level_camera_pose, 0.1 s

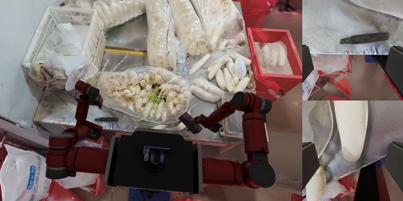R 256 1217 428, -14 97 21, 69 24 -68, 71. L -373 1113 525, 1 100 3, 99 0 -11, 78. Camera 1317, 1 89 46, 100 -1 0
R564804357486597521569524432071 L407778381501600503599500489078

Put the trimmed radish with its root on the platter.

R564804357486597521569524432069
